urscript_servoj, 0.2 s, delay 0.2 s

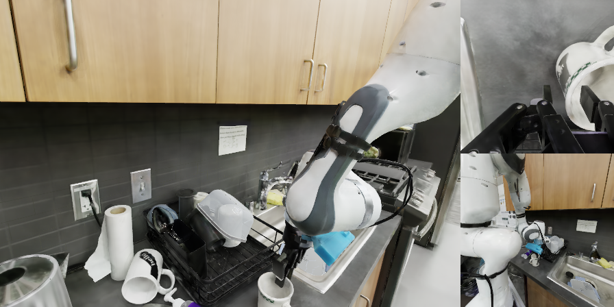R joints 39 1 -21 -164 30 171 -22, 367 97 81, 10 11 -99, -20 98 8, 37. Camera 55 504 529, 79 -56 -25, -56 -82 5
servoj([0.6819, 0.0135, -0.3618, -2.8581, 0.5180, 2.9902, -0.3893])
rq_move(150)

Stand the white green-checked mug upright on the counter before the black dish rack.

servoj([0.5188, -0.2604, -0.3231, -2.8621, 0.0481, 2.7417, -0.0279])
rq_move(27)
